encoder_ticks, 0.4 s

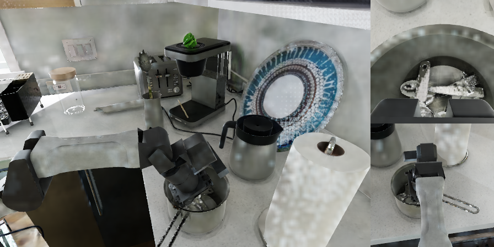R joints -6 154 151 -60 -15 -6, 574 -16 35, 45 22 -87, 12 -98 -18, 6. Camera 461 -413 540, 24 82 -52, 96 -29 -2
1985,3804,3763,1364,1878,1975,6

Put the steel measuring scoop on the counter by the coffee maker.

1990,3713,3745,1368,1910,1994,0
